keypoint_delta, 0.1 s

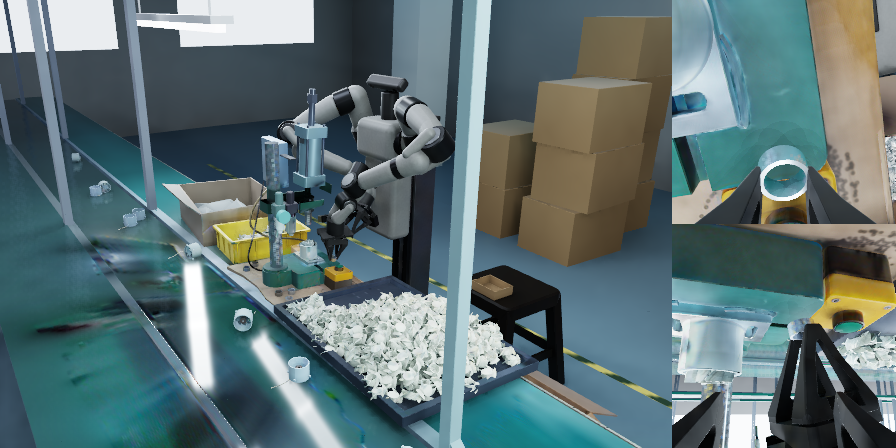R 36 679 1812, -50 70 -51, 72 0 -69, 53. L -9 740 1732, -6 99 16, 93 0 35, 21. Camera 823, 0 34 94, 100 0 0

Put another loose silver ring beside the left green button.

R500500500497500503503500496 L500507499496499499504500502
